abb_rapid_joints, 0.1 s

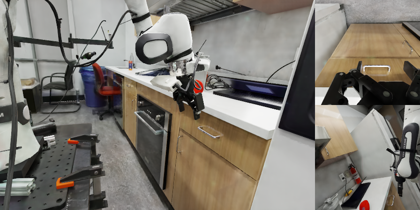R joints 8 16 -4 -141 23 175 -24, 552 7 181, 31 3 -95, -10 100 0, 88. Camera 222 -464 378, 37 89 -28, 93 -37 6
MoveAbsJ [8.2,16.1,-4.4,-141.3,23.2,175.5,-24.2], vmax, fine, tool0;
g_MoveTo 88.4;

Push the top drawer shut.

Stop;
